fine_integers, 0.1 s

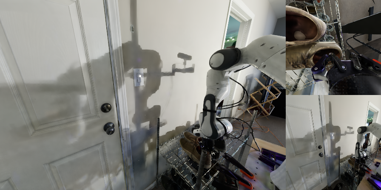R 289 -114 -161, -23 7 -97, -91 33 24, 53. Camera 142 553 476, 79 -55 -26, -57 -82 -4
28914,-11418,-16073,17155,-24411,-2905,5267

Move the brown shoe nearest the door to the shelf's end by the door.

28976,-11364,-15863,17198,-24460,-2947,1245
